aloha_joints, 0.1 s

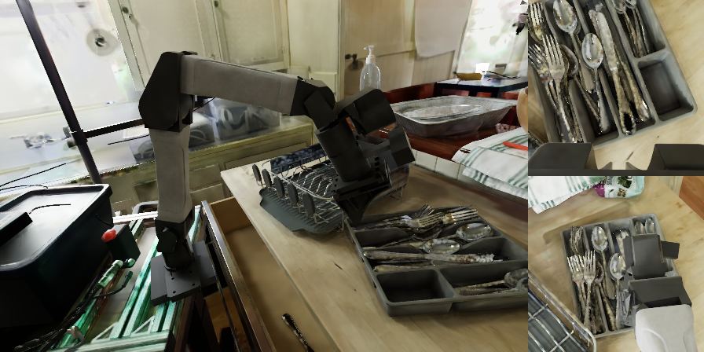R joints -28 102 86 -46 3 14, 354 -188 128, 38 -27 -89, -67 -74 -6, 14. Camera 51 -532 444, 30 85 -43, 92 -38 -11
[-0.491, 1.786, 1.495, -0.808, 0.056, 0.244, 0.19]

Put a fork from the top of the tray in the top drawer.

[-0.406, 2.037, 1.801, -0.879, -0.045, 0.272, 0.19]
